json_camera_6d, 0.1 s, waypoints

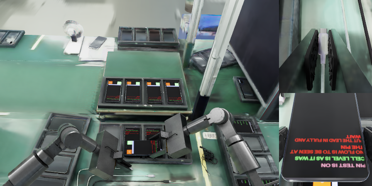R 58 235 984, -73 48 49, -1 -72 70, 74. L -50 312 951, 65 57 51, -6 71 -71, 9. Camera 914, 3 -71 -71
{"right": {"position": [0.058, 0.235, 0.984], "rotation": [-0.688, -0.502, -0.524, -0.008, -0.717, 0.698], "gripper": 0.074}, "left": {"position": [-0.050, 0.312, 0.951], "rotation": [0.759, -0.425, -0.493, -0.064, 0.705, -0.706], "gripper": 0.009}}

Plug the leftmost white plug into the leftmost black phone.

{"right": {"position": [0.058, 0.235, 0.984], "rotation": [-0.679, -0.509, -0.529, -0.012, -0.713, 0.701], "gripper": 0.061}, "left": {"position": [-0.062, 0.294, 0.938], "rotation": [0.759, -0.423, -0.495, -0.063, 0.709, -0.703], "gripper": 0.000}}
